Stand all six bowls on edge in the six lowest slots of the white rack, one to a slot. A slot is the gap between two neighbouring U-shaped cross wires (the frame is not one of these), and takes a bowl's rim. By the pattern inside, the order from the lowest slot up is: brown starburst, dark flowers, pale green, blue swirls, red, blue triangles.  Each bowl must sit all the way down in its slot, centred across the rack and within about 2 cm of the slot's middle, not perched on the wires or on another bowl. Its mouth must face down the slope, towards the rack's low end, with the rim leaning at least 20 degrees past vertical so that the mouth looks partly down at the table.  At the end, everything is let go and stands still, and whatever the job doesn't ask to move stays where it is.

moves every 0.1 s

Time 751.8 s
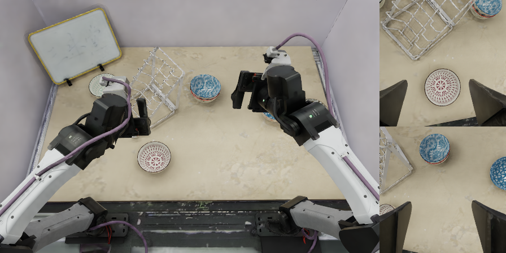C561 R543668370477553582597523512087 L460681355517560578598481493087

R493504499499498500500 L500500501497501498500
R486508498499495499500 L500500503494502497500
R474516495498491499489 L501500505489503493495
R464522494497488498489 L501497506486505491495
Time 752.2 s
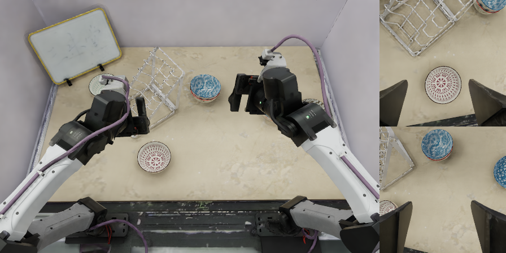C561 R539671368474555580596522516081 L459684356518566573598478496085

R457524494497487499480 L504491506486507488492
R455522496498486499487 L506490504486509487495
R461517497500488500491 L508491500487510488500
R462515497501488501488 L508492499487510488500
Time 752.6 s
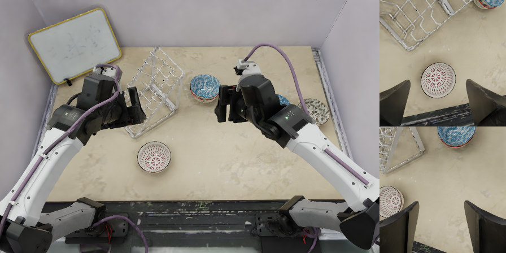C561 R527679365466560572594521527063 L458684359526573563595468499079

R461516496501488501489 L508492499487510487500
R462514497501488501492 L507491500488509488500
R460517496501487500488 L506491501488510487493
R459518495501487500488 L506491500487510487493
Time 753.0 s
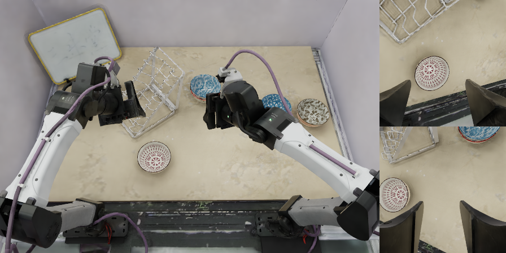C561 R517686363458562567590521537048 L458684361536578551591458501075

R462516495501488500491 L505490500489509487494
R460517493501488500491 L505491499488509486495
R460518493501487501491 L505491498488510486500
R462516493501488501493 L505490498489509486500
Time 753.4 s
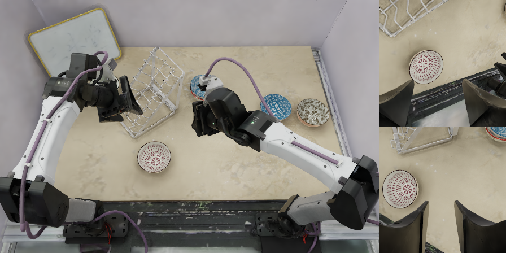C561 R506692360452564560586520547035 L457685362546580539586448504068

R461519493501487501500 L505490499489509485500
R461520493501488501500 L505491497488509484500
R463518493501488501500 L505489498490509485500
R465518492501489501500 L504490498490508485500
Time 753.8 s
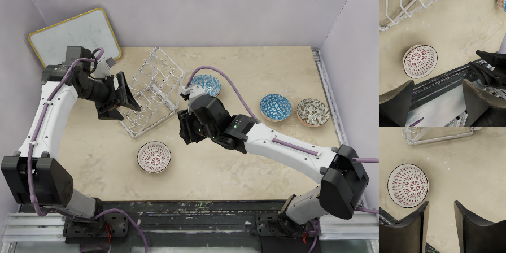C561 R496700357447566553580520556035 L456685364556578527579440508068

R468516493502490502500 L505489497491508486500
R471513494502491502500 L505488497492507486500
R475511495502492502500 L505488497493506487500
R481511498502494502500 L505489496494506488500
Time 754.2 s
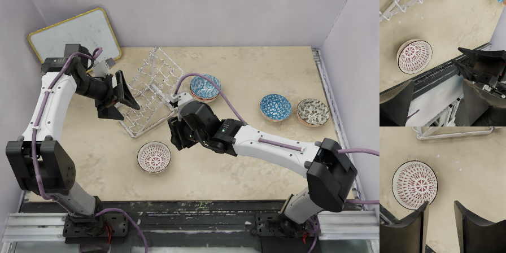C561 R490705354443566548576520562035 L456686365564575517574434511068

R486509500502495502500 L505488496495505490500
R490509500502496502500 L504488497497504491500
R491509500502497502500 L504488497497504491500
R492508499502497502500 L504488497498503492500
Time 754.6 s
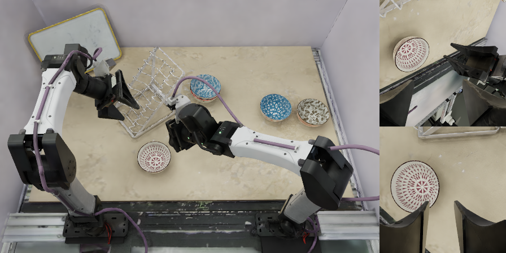C561 R488709354442566548575520563035 L456686365568572513571431512068

R492508499502497502500 L504488498498503492500
R491508499502497502500 L504488498498503492500
R492505500502497502500 L504488498498503492500
R493503500502498501500 L503488498499502493500
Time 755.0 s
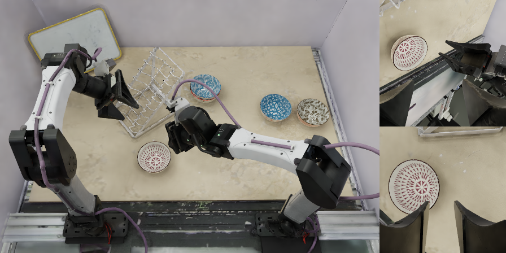C561 R488711354441566547574520564035 L456686365570571511569429513068

R494501500 L504488498500502494500
R494499500 L504487498500502495500
R494500500 L504488498500502495500
R495500500 L503490498500501496500
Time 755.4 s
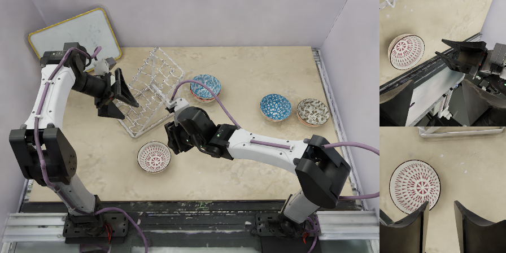C561 R487711354441565547574520564035 L456684365572569510568427512068

R496500500 L502495498500501497500
R497499500 L501498498
hold
hold
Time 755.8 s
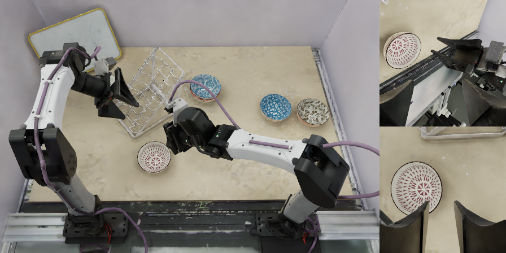C561 R486711354440564548573520565035 L457683365574567509566426512068

hold
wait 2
R496510501
R491519503
R486529504
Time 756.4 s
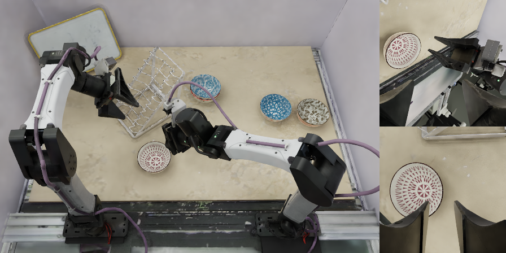C561 R484714354440565547573520566035 L457683364574567509566426512068

R484534505
R484532506
R484527508502501503500
R486518508502501504500
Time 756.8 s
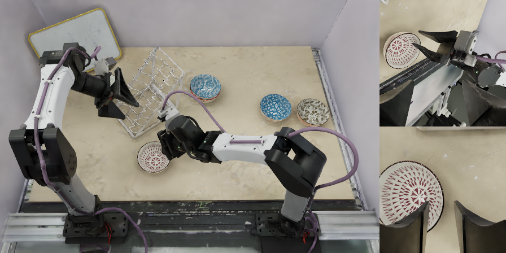C561 R480727355441567545572519566035 L457683364574567509566426512068

R489511508502502504500
R492502507502502504500
R495497505502502503500
R497495503501502502500
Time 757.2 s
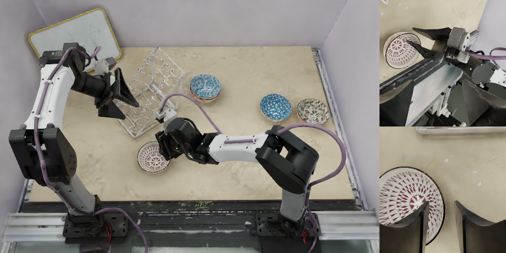C561 R478729356439565546572520567035 L457683364574567509566426512068

R499497502
R500497502
R500497503
R500498503500502501466
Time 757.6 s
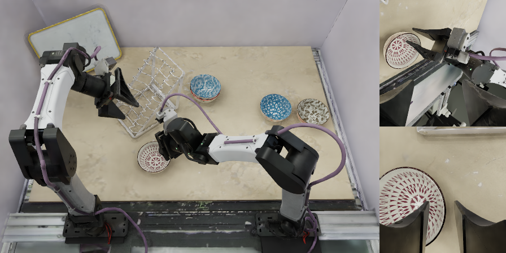C561 R478729356439565546572520567029 L457683364574567509566426512068

R500497502500502501466
R500498502500501501477
R500498501500501501495
R500498501500501500495
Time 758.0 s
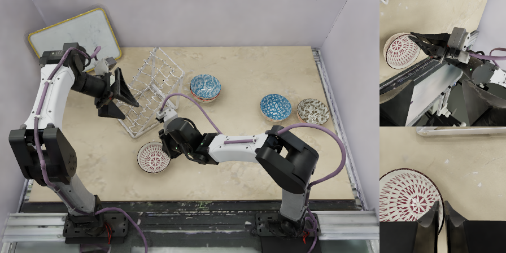C561 R478729356439565546572520566006 L457683364574567509566426512068

R500498501500501500495
R500498501
R500498501
R500492501
R500486501
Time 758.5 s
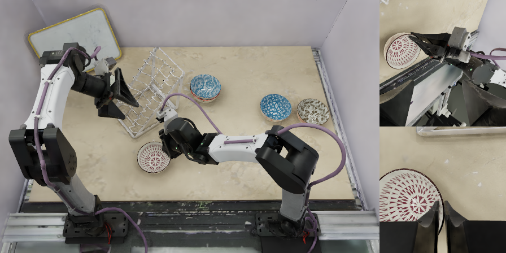C561 R478729356440565547573521565006 L457683365574567509566426512068

R500475501
R500464501
R499465501
R497466501502499503495
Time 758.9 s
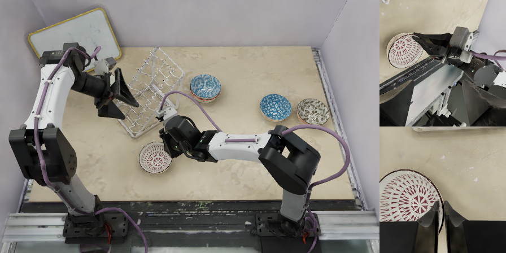C561 R480728356444569546575518564005 L457683365573567509566426512068

R494468502503498505496
R491470503504498506496
R490469504504498507496
R489468505505498508496
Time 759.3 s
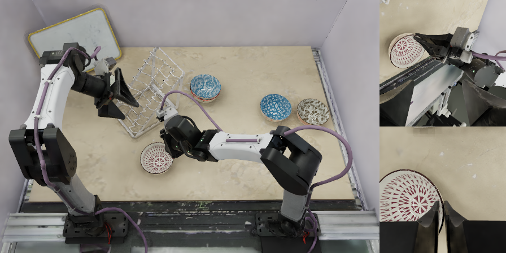C561 R481727355445570546575518564005 L457683365573567509566426512068

R489470505504498508496
R490476504504498507496
R493487502502499504496
R496498500
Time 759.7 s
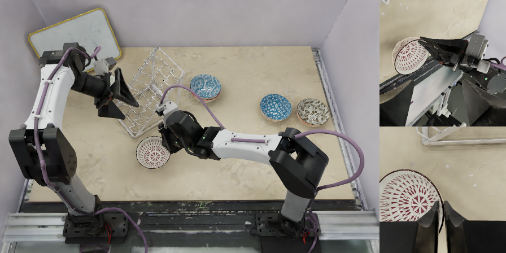C561 R479719357440564548574520565005 L457683365573567509566426512068

R499504500
R499504500
R499504500
R499504500
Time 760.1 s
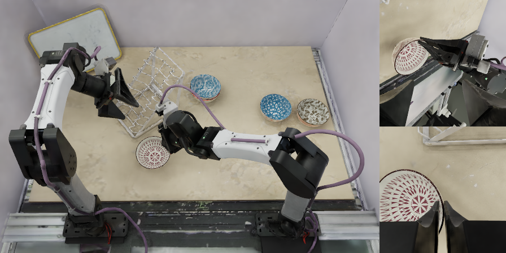C561 R478719357440564548573520565005 L457683365573567509566426512068

R499504500
R500504500
R500505500
R500505500
R501505500
R501501501502498499496
R502498502506497499496
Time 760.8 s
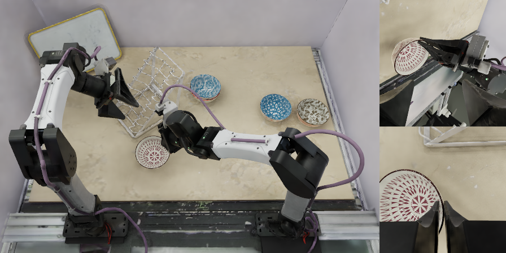C561 R478718357439563548573520566005 L457683365573567509566426512068

R503491503511494499496
R505486504515492499496
R507480503519491499496
R510475503522490499496
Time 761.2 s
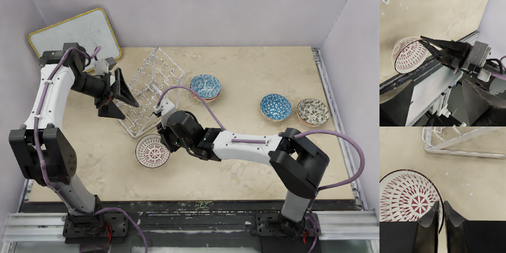C561 R478717358436558550567511573005 L457683365573567509566426512068

R510466503525489500496
R509461504527489501496
R508460504528489501496
R509462504529489500496
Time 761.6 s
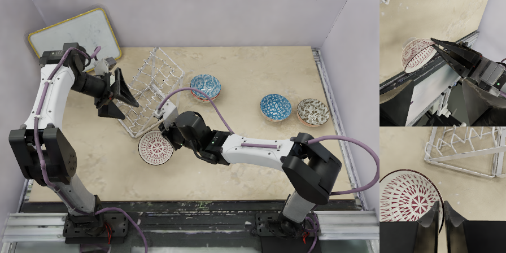C561 R479708360430546554559494581005 L457683365573567509566426512068

R509464503528490500496
R510465502528490500496
R510464501528490500496 L501500501499499499500
R510463500529490501496 L503500502
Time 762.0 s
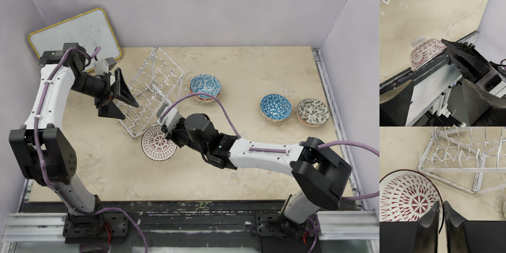C561 R481700361425534556550474582005 L457683364573567509566426513068

R510462499529490501496 L507501505498499496500
R511462497529490502496 L511502507497498494500
R511461496529491502496 L516504510496498492500
R512462496530491502496 L521505512495498489500
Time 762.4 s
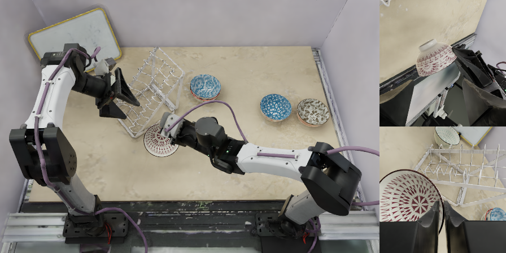C561 R482693360419521555541454579005 L458684366574566510564425516068

R512461497530492503496 L527505514493498486500
R512463498529493503496 L529506515492499485500
R510469498523495503496 L524505513493499487500
R508471498521496503496 L522504511493499488500
